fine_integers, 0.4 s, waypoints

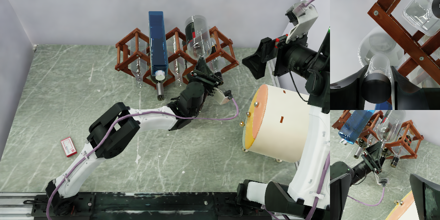R 287 -271 453, 83 45 -32, 47 -88 -1, 86. L 450 -166 220, 90 -43 7, 11 8 -99, 30. Camera -180 -4 949, 51 -3 -86, -1 -100 3
28671,-27085,45282,-22732,-5673,-16222,8630,45039,-16623,22044,-8302,14923,-14824,2994

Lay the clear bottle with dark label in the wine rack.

28636,-26981,45319,-22708,-5657,-16093,8660,45478,-16424,20182,-8621,15150,-14504,5604
